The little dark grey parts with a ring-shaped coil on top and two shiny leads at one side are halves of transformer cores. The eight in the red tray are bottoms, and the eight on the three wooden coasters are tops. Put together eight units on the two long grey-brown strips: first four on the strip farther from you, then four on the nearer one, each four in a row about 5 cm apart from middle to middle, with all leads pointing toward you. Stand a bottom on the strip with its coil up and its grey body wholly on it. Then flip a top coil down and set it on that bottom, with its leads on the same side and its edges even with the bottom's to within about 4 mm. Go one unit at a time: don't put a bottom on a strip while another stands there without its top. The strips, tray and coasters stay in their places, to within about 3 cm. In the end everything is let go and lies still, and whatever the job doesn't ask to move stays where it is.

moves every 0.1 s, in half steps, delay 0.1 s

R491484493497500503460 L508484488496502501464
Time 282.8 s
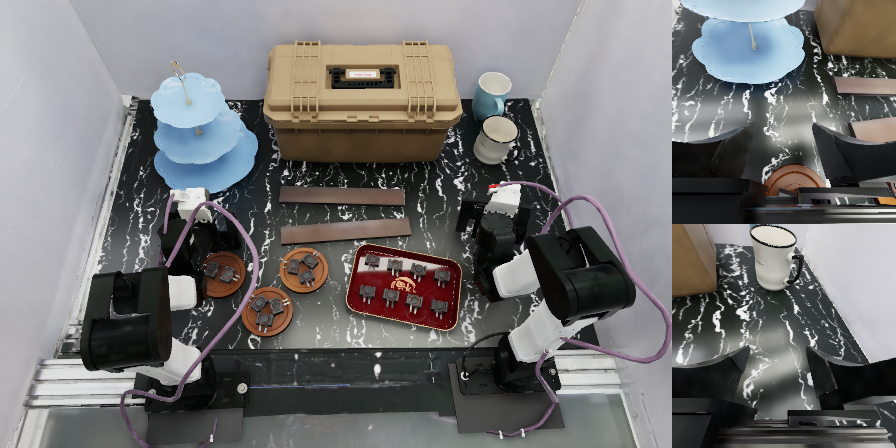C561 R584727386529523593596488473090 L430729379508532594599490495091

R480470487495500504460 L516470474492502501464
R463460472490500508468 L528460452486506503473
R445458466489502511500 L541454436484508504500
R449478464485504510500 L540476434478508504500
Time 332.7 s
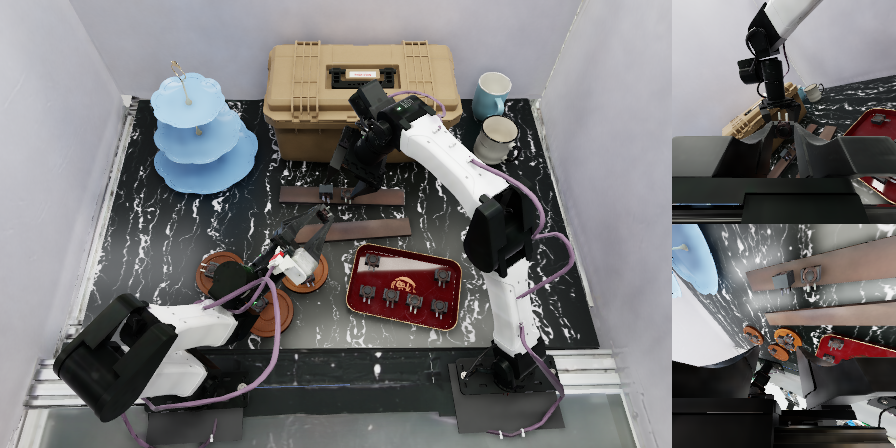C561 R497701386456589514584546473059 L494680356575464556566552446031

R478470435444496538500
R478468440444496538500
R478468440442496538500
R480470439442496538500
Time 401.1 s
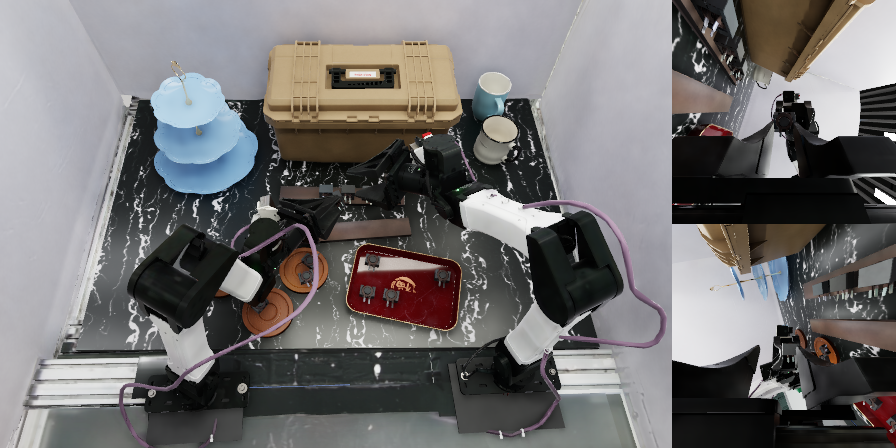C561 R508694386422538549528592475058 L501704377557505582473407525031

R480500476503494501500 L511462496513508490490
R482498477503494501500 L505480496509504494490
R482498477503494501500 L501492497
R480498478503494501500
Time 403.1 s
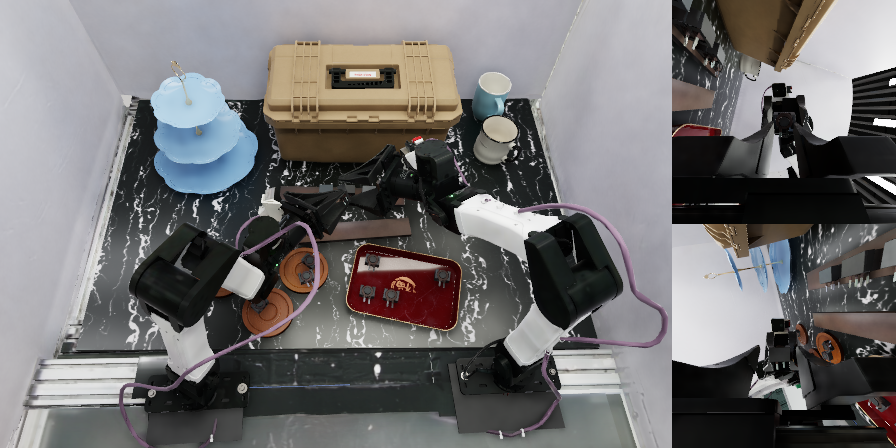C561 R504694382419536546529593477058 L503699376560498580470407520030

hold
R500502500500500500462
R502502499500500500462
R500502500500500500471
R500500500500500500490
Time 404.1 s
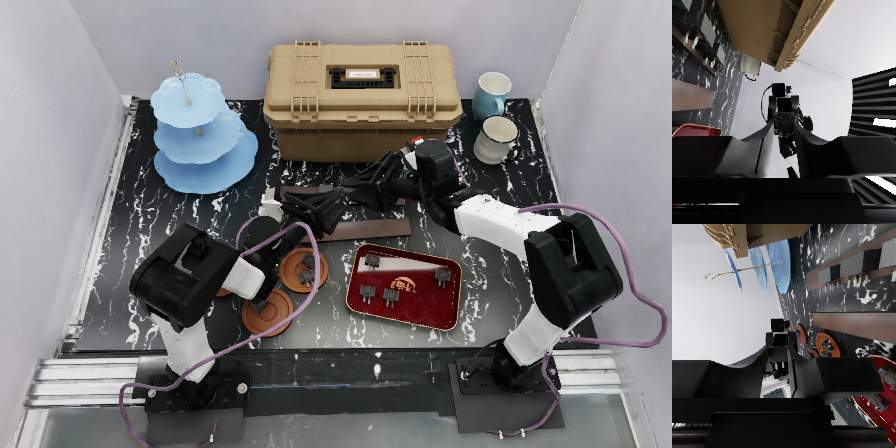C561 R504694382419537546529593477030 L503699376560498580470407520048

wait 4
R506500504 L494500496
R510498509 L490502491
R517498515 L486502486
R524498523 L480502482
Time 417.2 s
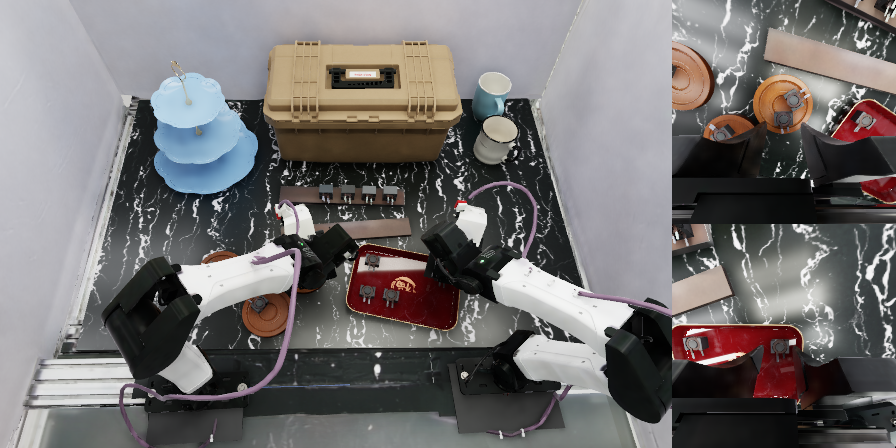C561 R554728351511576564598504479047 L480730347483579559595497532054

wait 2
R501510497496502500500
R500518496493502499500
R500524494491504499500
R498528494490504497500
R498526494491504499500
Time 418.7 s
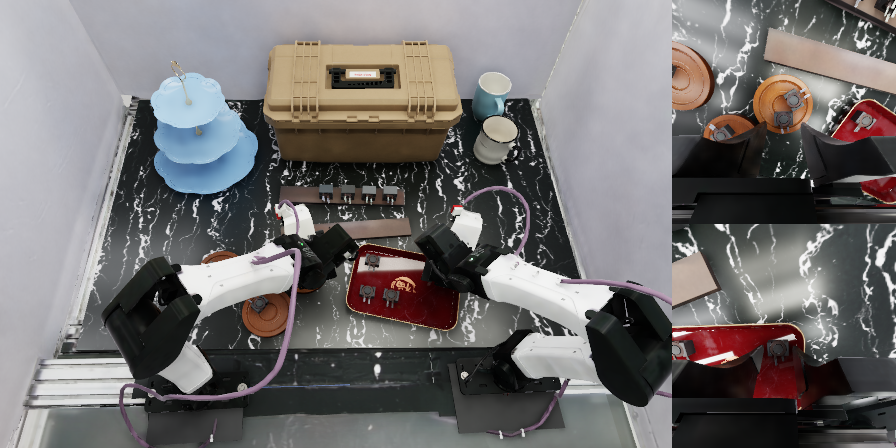C561 R554733351515580559597501475047 L480730347483579559595497532054

R497506497
R497506497
R497506497
R497504497
R495502498
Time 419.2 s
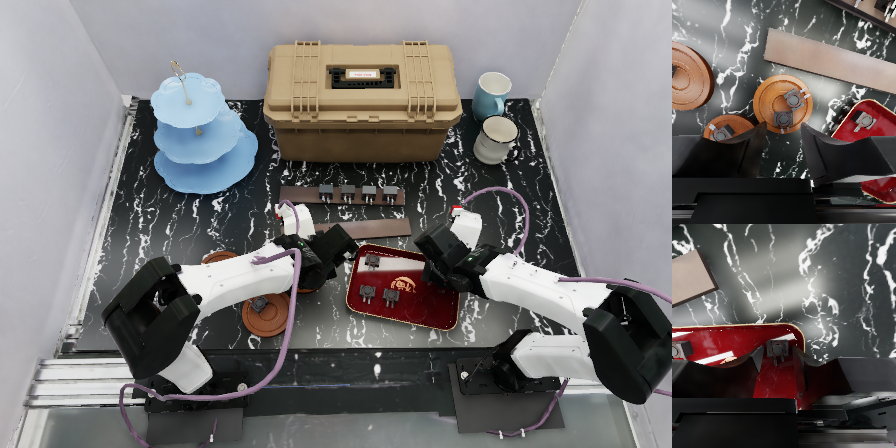C561 R555734351515580558597500475047 L480730347483579559595497532054

R495500498
R496500500
hold
hold
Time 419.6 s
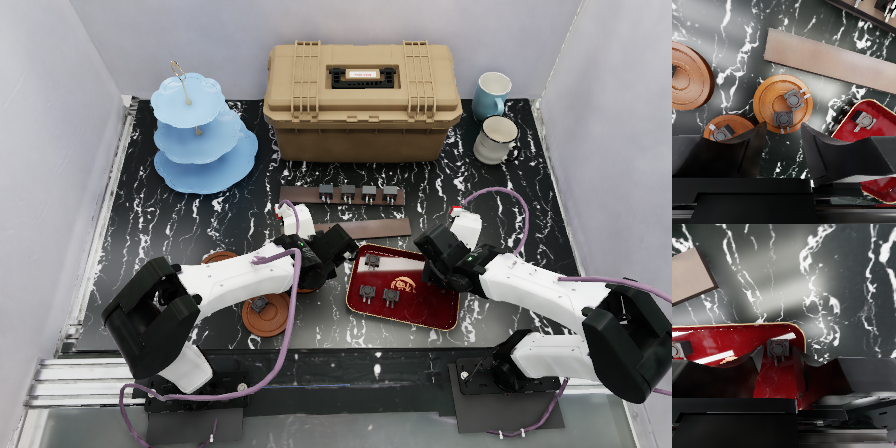C561 R554734350515580558597500475047 L480730347483579559595497532054

hold
hold
R498498501500500500473
R501498502500500500473
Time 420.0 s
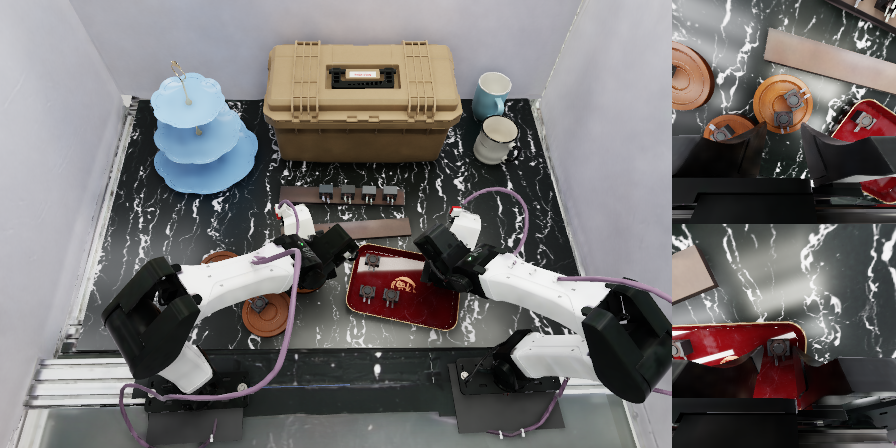C561 R554734350514581557597501475040 L480730347483579559595497532054

R501498502500500500480
R501498502500500500490
R501498502500500500490
R501498502500500500490
R501482504505498502490 L502508499
R500466506510496503490 L501516497498498501500
R500454506512494504490 L503524497496498501500
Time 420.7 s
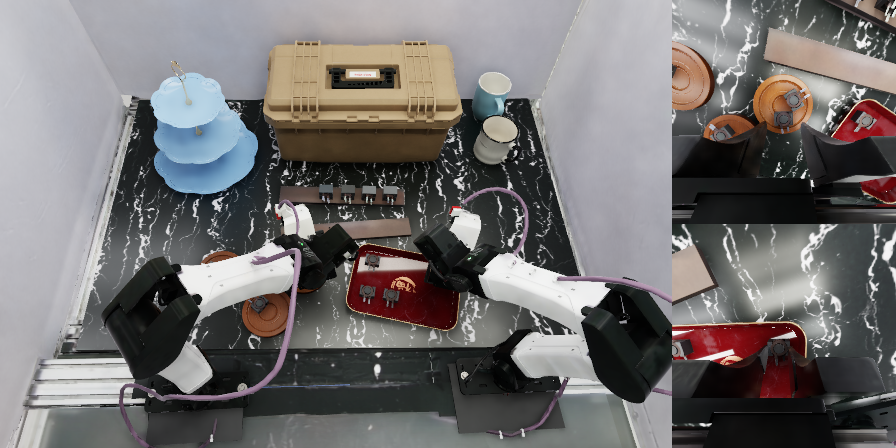C561 R554734350513580558597502475031 L480730347483579559595497532054

R502448506513494501490 L505530496494496500500
R503452503508494499490 L506534498494496500500
R506458500505496496490 L507534497496496500500
R499460507502494495490 L507528497
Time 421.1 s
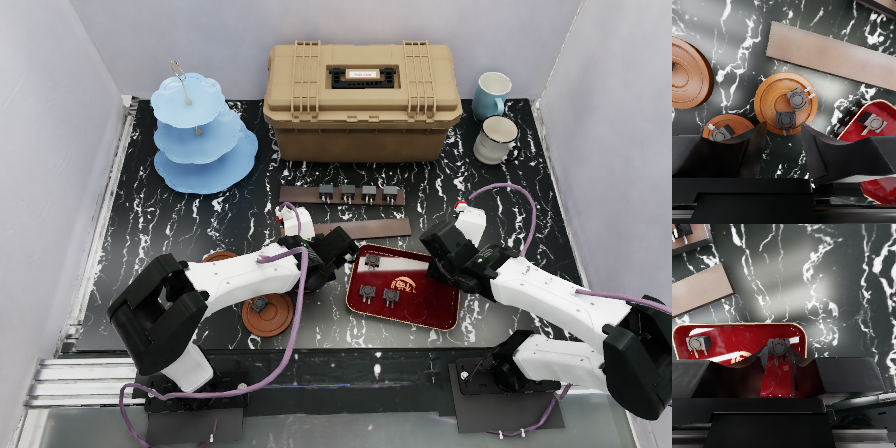C561 R553727351510578562597507477031 L480733346480580557594500533054

R488458513501492493490 L510524498497496497500
R468460532501486493490 L511516500
R450464546499482492490 L511514500
R454478542497482493490 L511510500
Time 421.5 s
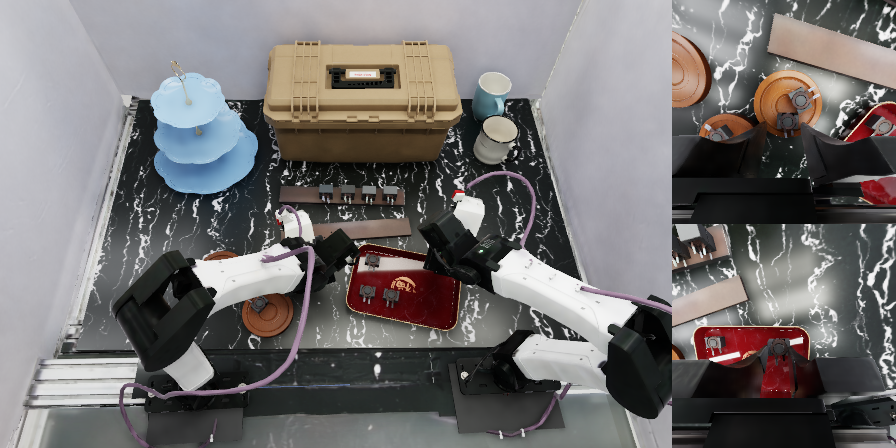C561 R549721356509577563598506480031 L479735346479580556594500535054

R447482545498480494490 L512508502
R441480547499480496490 L513508501
R431478558501480497490 L511508500
R445480546502484499490 L511506500
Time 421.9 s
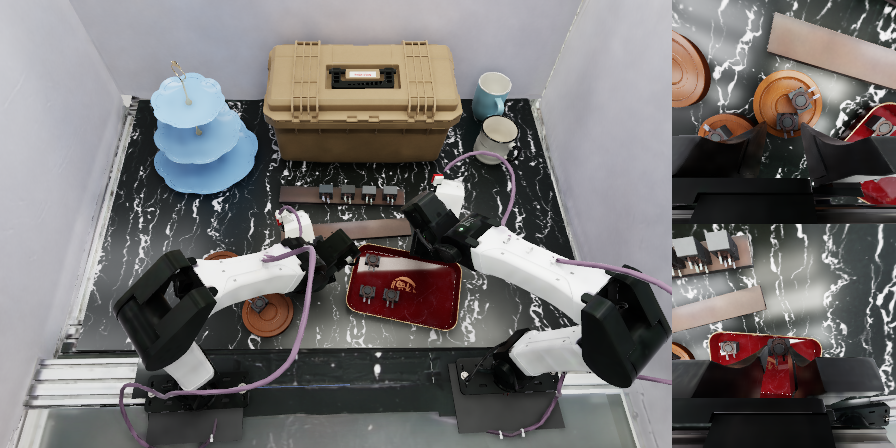C561 R541719363506579561599502487031 L479736346479580556594500535054

R443484547503482501490 L511502500
R440484548503482501490 L508500499
R426482562503480501490 L504500500
R420484569504478500490 L504498500
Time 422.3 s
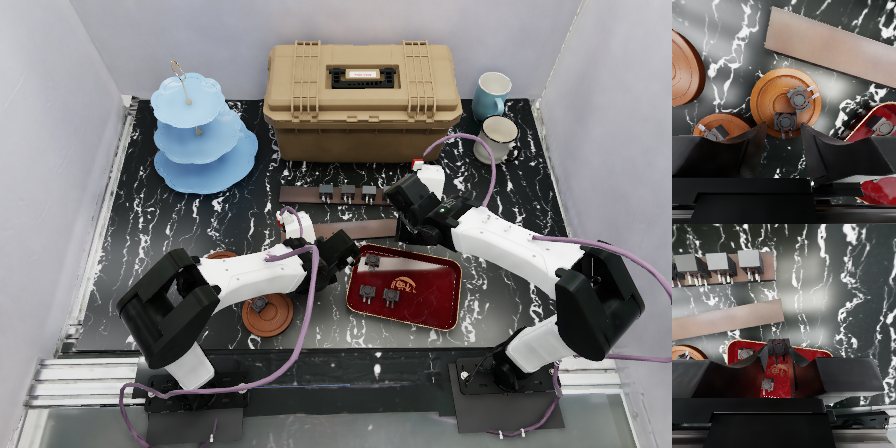C561 R533718370503579561600502493031 L480736345480581555594499535054

R419488567504476499490
R436488549504478500490
R447502539503480501490
R457516528503482501490
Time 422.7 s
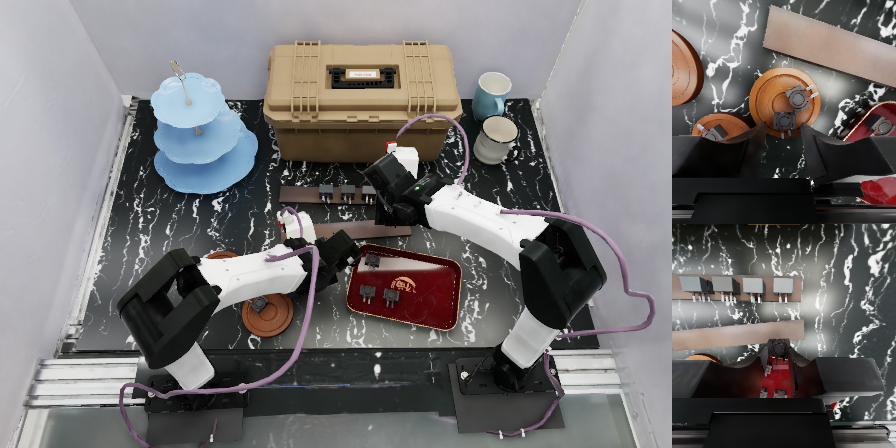C561 R524718378498579561600502501031 L481736345480581555594499535054

R468528522503486501490
R474536517504490500490
R483530511505492502490
R488530507505494502490
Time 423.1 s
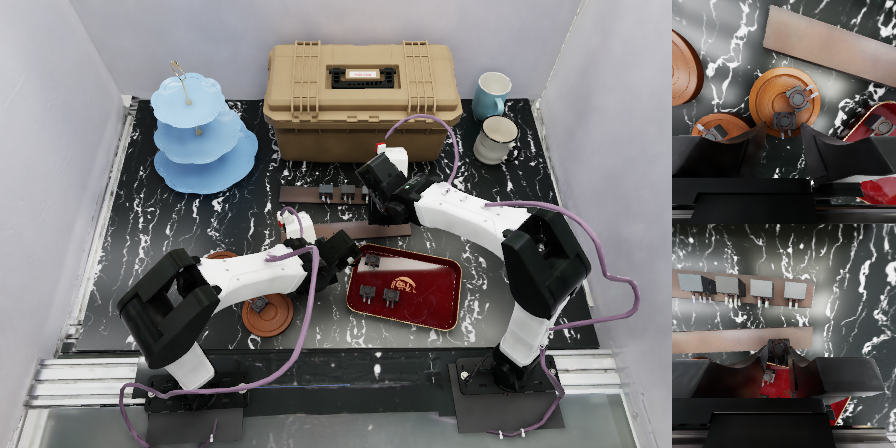C561 R521723381496579561600501505031 L481736345480581555594499535054

R493534499
R495536498499496498490
R494528496
R494524496
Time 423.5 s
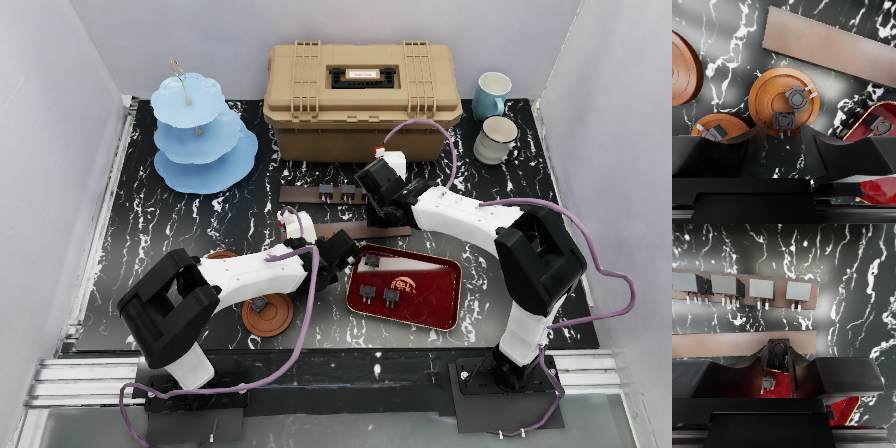C561 R521727381496580560600501505031 L481736346480581555594499535054

R494522496500496500490
R496522495498496501490
R495526493
R497528493497498497490
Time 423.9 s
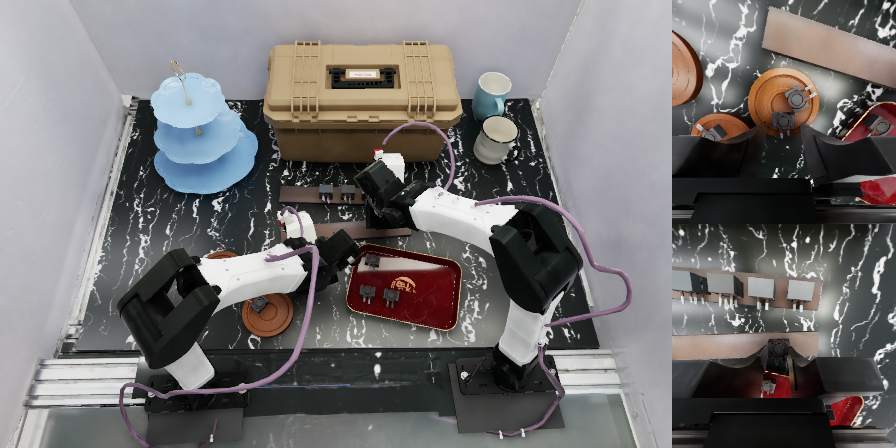C561 R520729381496580560600502505031 L481736346480581555594499535054

R499522492
R500516494
R498510494
R498508494
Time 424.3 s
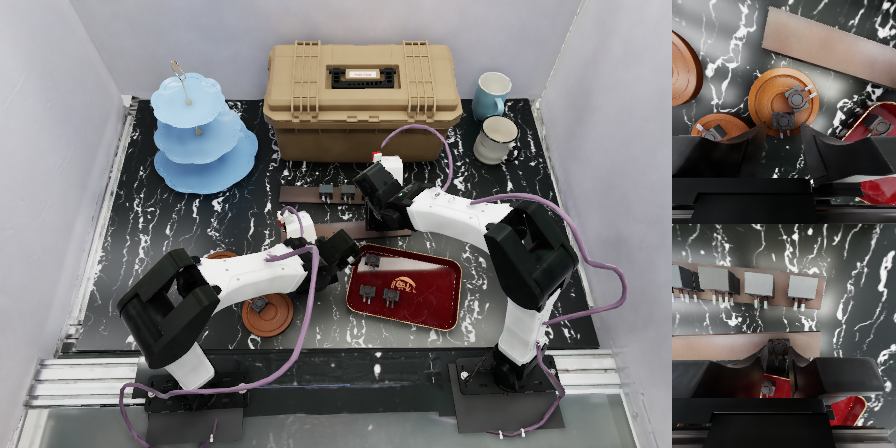C561 R520731381496581559600501505031 L481736346480581555594499535054

R498508494
R498508494
R499508496
R501506497
hold
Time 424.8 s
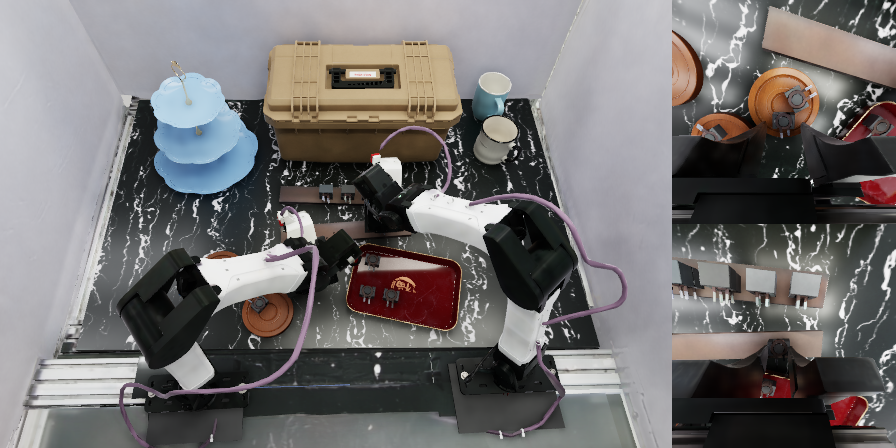C561 R520732380496581559600501506031 L481736346480581555594499535054

hold
hold
hold
R502500499500500500517 L500500500500500500465
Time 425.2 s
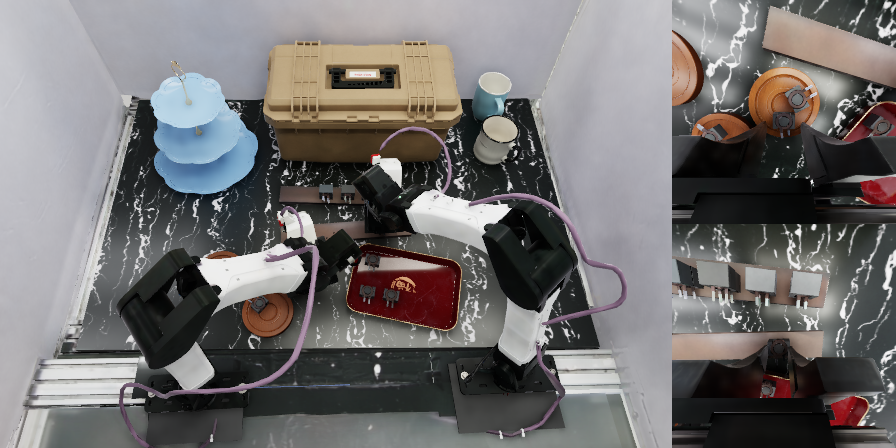C561 R520732380496581559600501506031 L481736346480581555594499535054

R502500499500500500517 L498500501500500500465
R502500499500500500515 L498500501500500500474
R500498500 L500500500500500500490
L500500500500500500490
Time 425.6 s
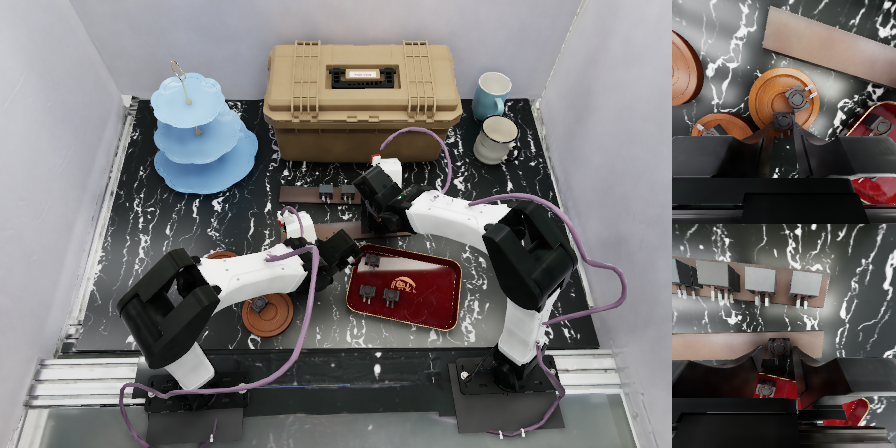C561 R520732380496581559600501506047 L481736346480581555594499535031

L500500500500500500490
hold
R501478502503500501500 L499484503502502499490
R500456504508498503500 L499470503506506498490
R500440504508498503500 L499458503507506497490
R500424504508498503500 L500446504509508496490
R500418506507498501500 L501444504509506496490
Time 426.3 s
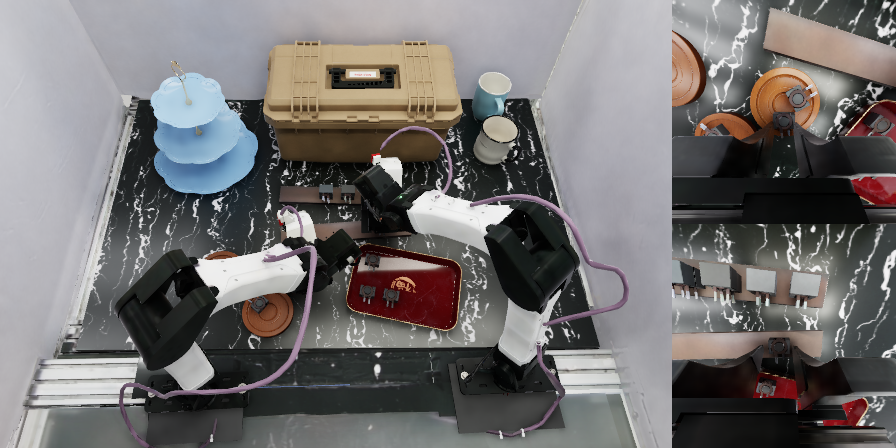C561 R520730380495580560600501506047 L480734345481581556594499534031

R499420507505498502500 L501446504507504497490
R500430504503498507500 L501454504508504493490
R500440500499498513500 L500460506507502486490
R495446498497498529512 L504462511510502470490
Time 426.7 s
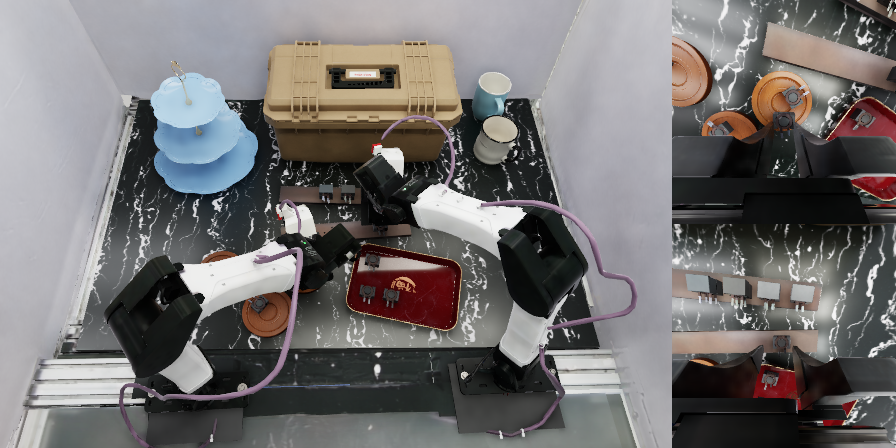C561 R519723380494579561600503507047 L482729346484580558594495532031

R487448499494500543512 L509466516511504457490
R481450501492500555509 L512472519511504446490
R475458497490500562500 L518476523511506442490
R468462496489500565500 L531474529511508437490
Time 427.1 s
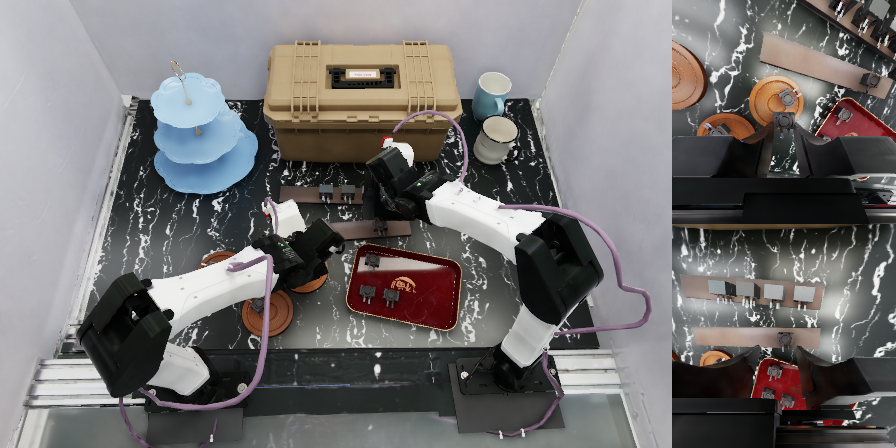C561 R519717380480579558598520506058 L481725348498579561591476533031

R461462494490498566500 L539470532514508434490
R456456498491498568500 L541466533514510434490
R454452499492498570500 L543462532518510432490
R455448501492498572500 L545456531519510430490
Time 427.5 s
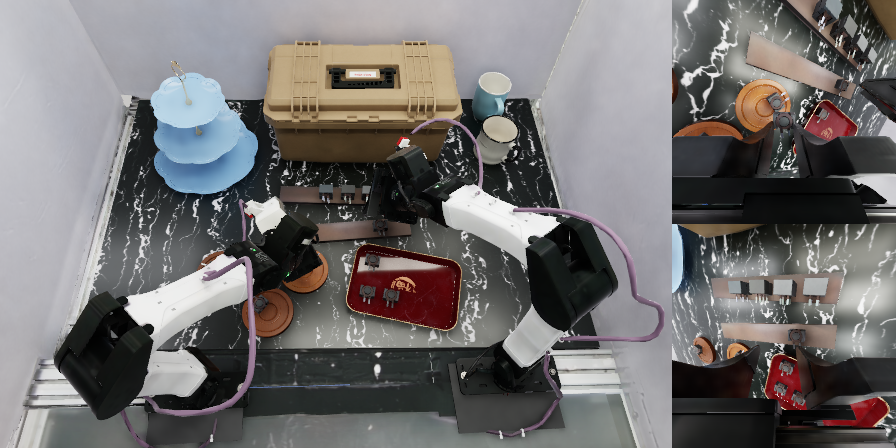C561 R517716379461575553590544502058 L484723352518575564582453532031

R457444500494498571500 L545454531519510430490
R457442500495498573500 L544448534520510427490
R458438502497498572500 L545442536522508426490
R458436502497496572500 L544440534524508426490
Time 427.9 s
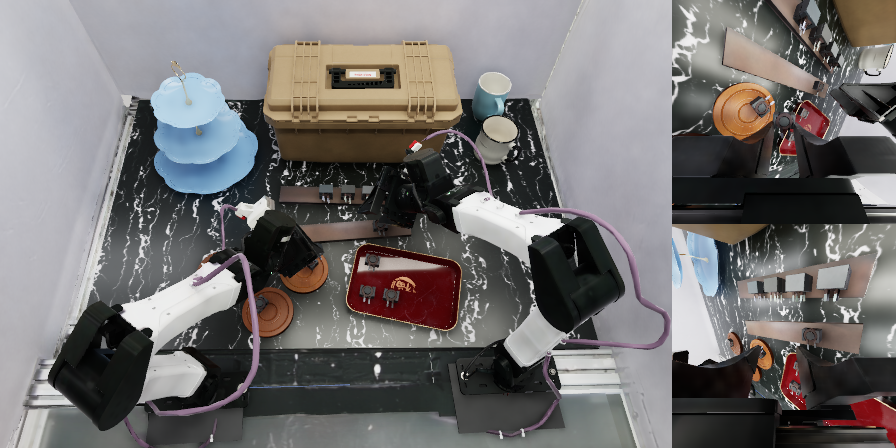C561 R515715379444566550574567496058 L487722356537565566566432531031

R458432504497496572500 L543436532524508426490
R458432504497496572500 L543436532524510426490
R460436503497496572500 L539438532524510426490
R464446502496496571500 L537434528527510427490
